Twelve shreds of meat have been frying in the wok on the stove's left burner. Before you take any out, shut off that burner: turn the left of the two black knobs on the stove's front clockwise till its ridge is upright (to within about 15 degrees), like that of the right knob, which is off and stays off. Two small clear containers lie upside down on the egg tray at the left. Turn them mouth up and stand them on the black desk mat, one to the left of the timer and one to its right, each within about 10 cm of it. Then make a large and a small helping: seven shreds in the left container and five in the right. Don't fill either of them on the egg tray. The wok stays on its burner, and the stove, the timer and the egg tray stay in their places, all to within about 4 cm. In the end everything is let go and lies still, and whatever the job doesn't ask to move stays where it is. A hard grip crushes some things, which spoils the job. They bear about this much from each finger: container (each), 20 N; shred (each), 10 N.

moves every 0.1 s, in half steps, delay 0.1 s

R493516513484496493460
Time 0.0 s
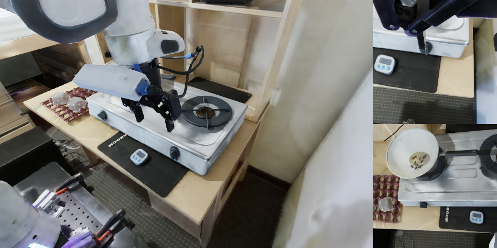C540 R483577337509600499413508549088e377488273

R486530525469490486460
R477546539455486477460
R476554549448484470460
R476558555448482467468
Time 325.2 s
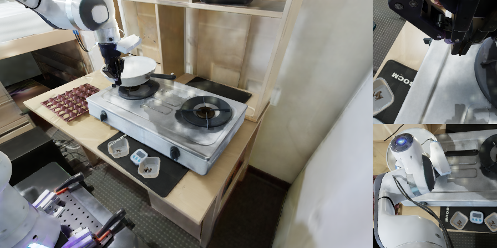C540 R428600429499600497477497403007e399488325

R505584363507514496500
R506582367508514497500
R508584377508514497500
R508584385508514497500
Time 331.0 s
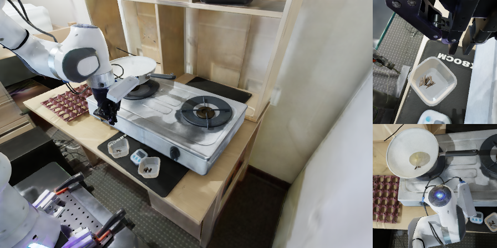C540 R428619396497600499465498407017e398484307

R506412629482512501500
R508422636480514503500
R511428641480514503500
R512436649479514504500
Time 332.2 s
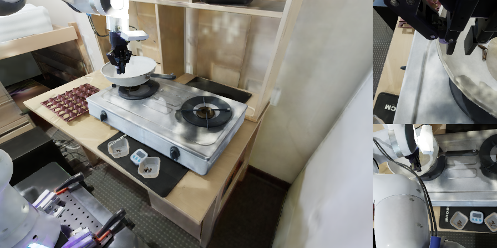C540 R425597456488597481456478413020e402507355

R525542585486516500500
R527562564487514499500
R524566538487512499500
R520562517490512499500
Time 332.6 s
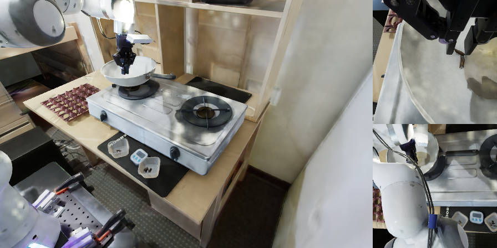C540 R425605468486596477455473415020e406525368

R517542503490510499500e520552520
R516522493492510497500
R518504490494510497500
R523494486494510494500
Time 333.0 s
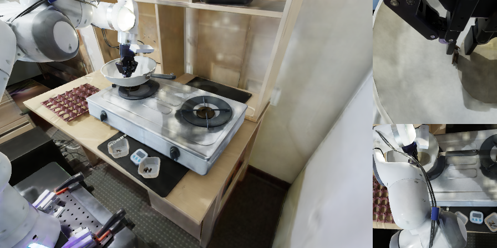C540 R424615470484595474455470416020e407534372

R524490487496510493500
R523492486496510493500
R523494486496510493500
R523496486496508493500
R523496486496508493500
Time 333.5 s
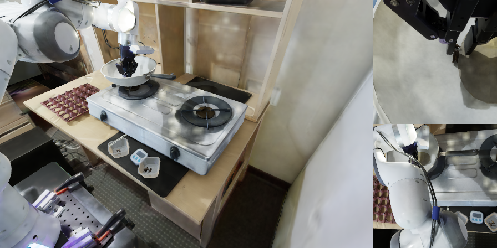C540 R424616470483595474455469416020e407535372

R523496486496508493500
R524496487496508493500
R524496487497508492500
R523494489497508492500
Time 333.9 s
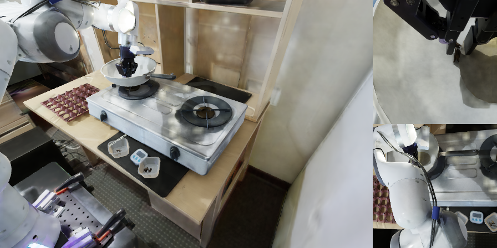C540 R424616469483595473455469417020e407535372

R523494489497508492500
R524492487497508492500
R524490487497508492500
R523490489496508493500
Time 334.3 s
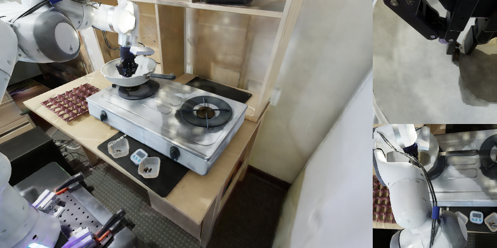C540 R424617469484595474453469417020e408535372

R516490490497506494500
R507490490
R500492492
R497494494
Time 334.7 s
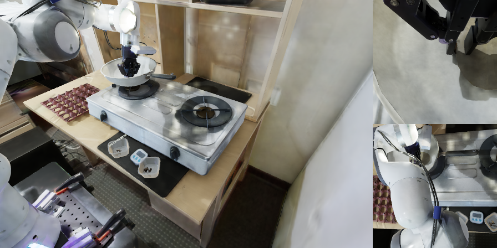C540 R427616468486595473450470419020e408534372

R497498497
hold
hold
hold
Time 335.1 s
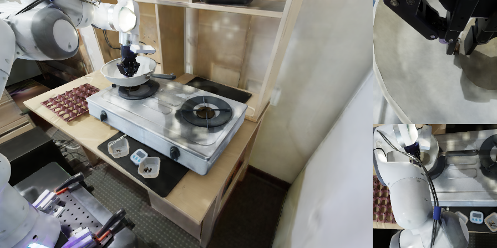C540 R427615468486595473450469419020e408533371

hold
hold
R501500501500498500494
R501500501500498500494
hold
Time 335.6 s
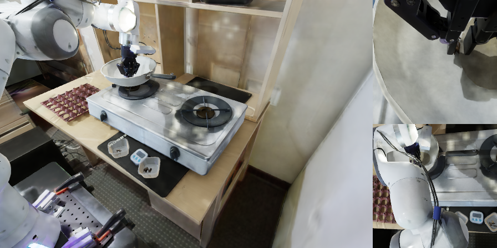C540 R427616468486595473450469419015e408533371

hold
R501500501500498500505
R501500501500498500505
hold
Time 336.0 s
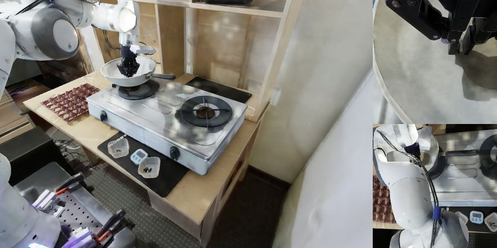C540 R427616468486595473450469419016e408533371

hold
hold
hold
R500506500
R499514499
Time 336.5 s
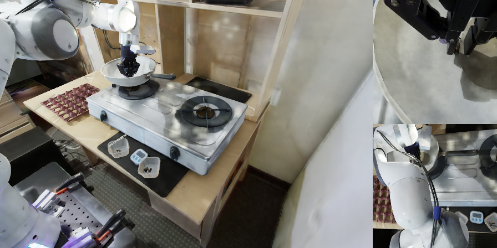C540 R427616468486595473450469419018e408533371

R499514499
R499520499
R497524497
R497520497
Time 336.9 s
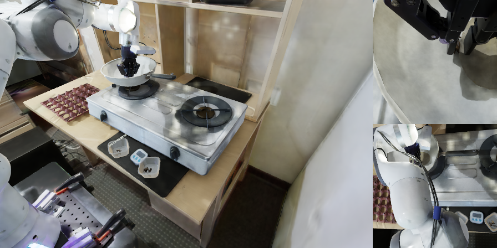C540 R427616468486595473451469419018e408533372

R497518500500500500494
R499514501503500500494
R499512504
R499510504
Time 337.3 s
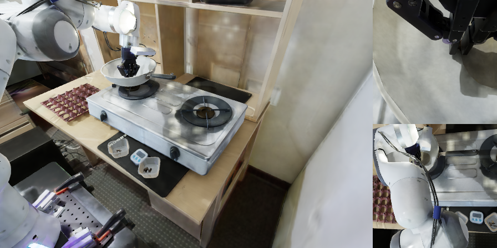C540 R427618467485595472451468419012e408533372

R497510503
R499508501
R497504500
hold
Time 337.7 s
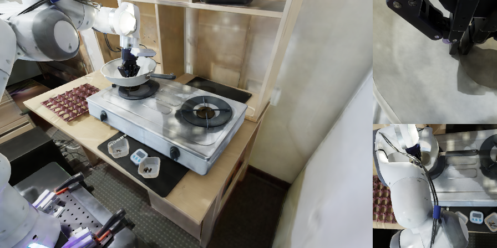C540 R427619468486595473451469419012e408533372

R497496497
R497496497
R497496497
R499496499
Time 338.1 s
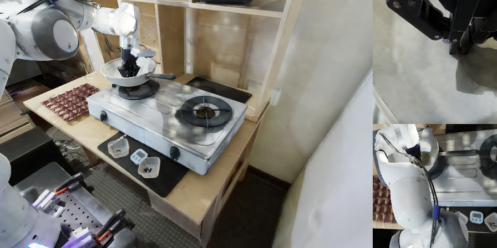C540 R427619468486595473451470419012e408533372

R499496499
hold
hold
hold
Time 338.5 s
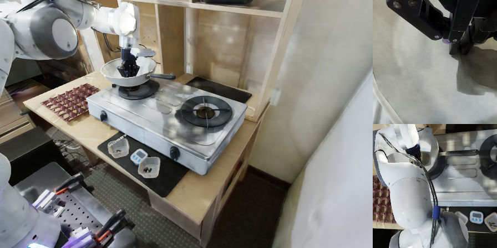C540 R426619467486595473451470419012e408532371

R500500500499500501495
R500500500499500501495
hold
hold
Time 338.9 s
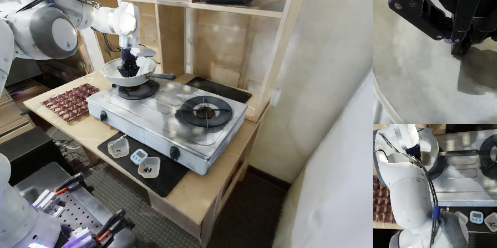C540 R426619467486595473451469419007e408532371

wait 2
R503480506
R504458513500500500500
R503430517509500494500
R501412518517500492500
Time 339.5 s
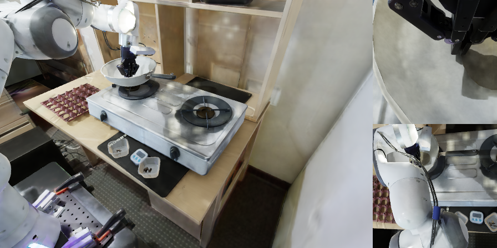C540 R426615468486595473451470418007e407531371

R500408511520502489500
R497406506521502487500
R494420497518502487500
R496438490516502487500
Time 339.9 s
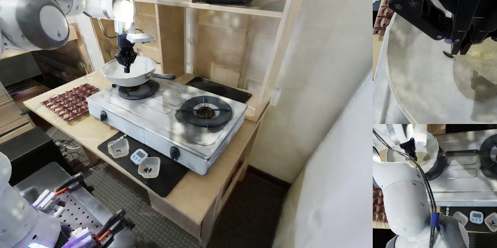C540 R426602472488598482451479416007e406524368

R499460487510502487500
R503478486506502489500
R506494489504502490500
R507502493503504492500
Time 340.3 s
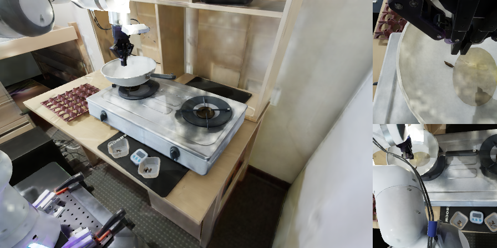C540 R425594471490599488451484414007e404517363

R509504494501504490500
R509504494501504490500
R508502497501502490500
R507500499503502492500
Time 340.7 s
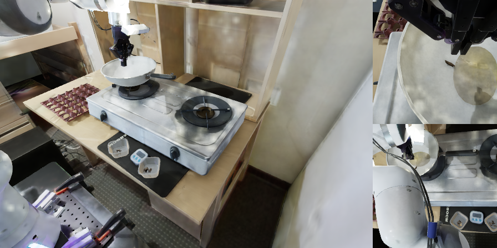C540 R425595471491599488451485414007e404516362

R504498496501504493500
R501498496
hold
hold
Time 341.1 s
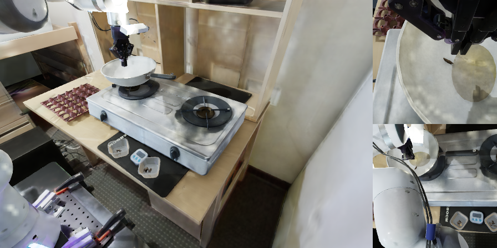C540 R425595470494599489449487415007e403514361

hold
hold
hold
hold
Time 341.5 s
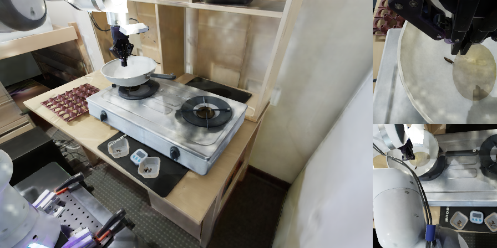C540 R426595470494599489448488415007e403513360

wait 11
R507496476500502500500
R514490446503504500500
R517486401504510499500
R519482357506512497500
R512486325506514497500
R504494308506514497500
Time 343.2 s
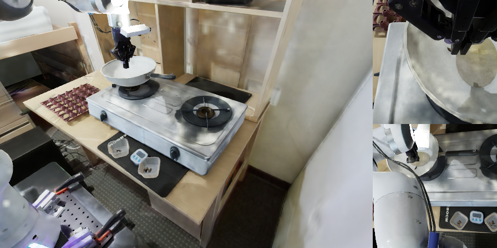C540 R430594463495600491445490417007e402506353

R494518301504514499500
R488538303504512499500
R485560312504510499500
R485572320506510497500
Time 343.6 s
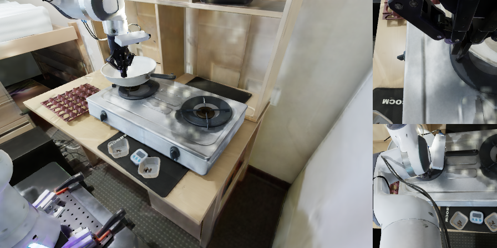C540 R432596440496600494439493421007e401493335

R487580327506510497500
R487580333506508497500
R489580339506508497500
R491578343506508497500
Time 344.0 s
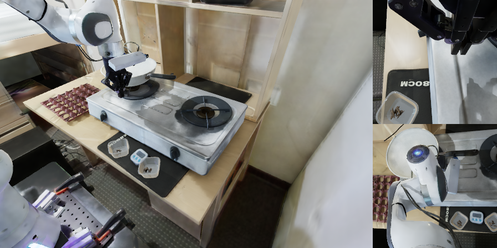C540 R431609419497600495436494424007e400487322

R492580353506508497500
R495582361506508497500
R495580378506508497500
R495578392506508497500
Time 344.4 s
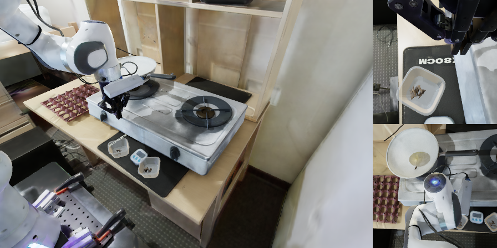C540 R431621402498600496433496426007e400485315

R495570412506506497500
R496564425504506499500
R497554441
R502548451
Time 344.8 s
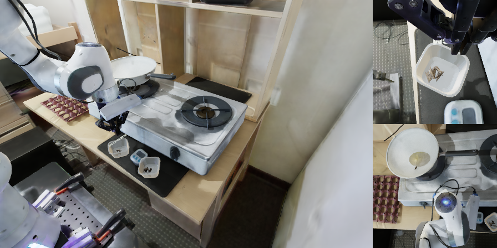C540 R431633389499600499431499428007e400485314

R503538463
R503530472501502499500
R503520480
R503512483
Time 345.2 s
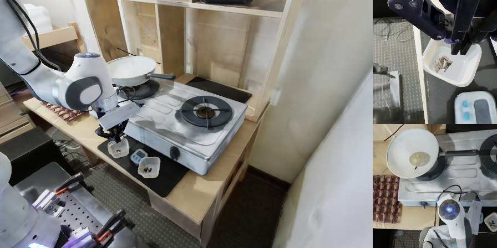C540 R431638385500600499430500429007e401485316

R503508486
R503504486
R503504486
R503504486
R501504487
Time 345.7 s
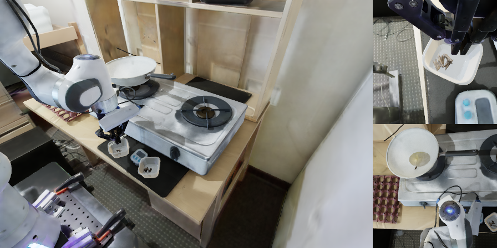C540 R431639384500600500430500429007e401485317

R500502492
R499500496
hold
hold
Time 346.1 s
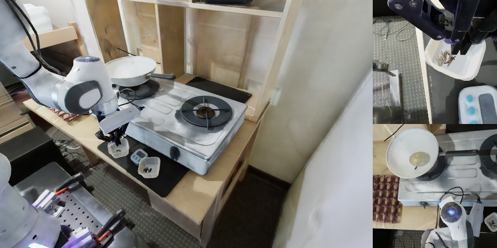C540 R431640383500600500429500429007e401485317

hold
hold
hold
hold
hold
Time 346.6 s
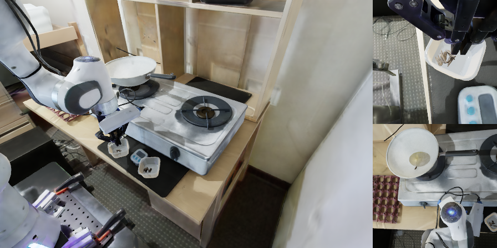C540 R431640383500600500430500429007e401485317

hold
hold
R499510501
R499526499
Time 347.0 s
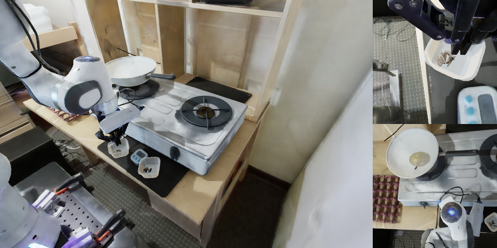C540 R431640383500600500430500429007e401485317

R499536499
R500544497
R500544497
R501540499
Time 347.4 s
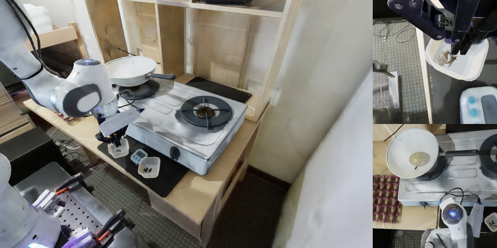C540 R430642383500600501429501429007e401486319

R503532500
R504524501
R506516503497500500506
R506514503497500500506
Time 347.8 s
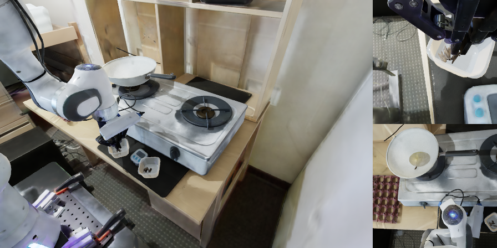C540 R430645382500600501429500429007e402487322

R506512506
R506512506
R503482503
R500450500
